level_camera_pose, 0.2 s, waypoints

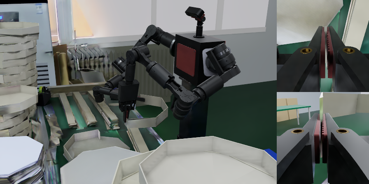R 29 704 1796, 86 0 -51, -51 1 -86, 2. L -66 686 1471, -10 98 19, 91 1 42, 2. Camera 920, 0 34 94, 100 0 0
R507676699586500449449501414002 L484671618490598519591501542002

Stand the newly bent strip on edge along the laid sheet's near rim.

R507676699586500449449501414000 L484672618493598520596501527000
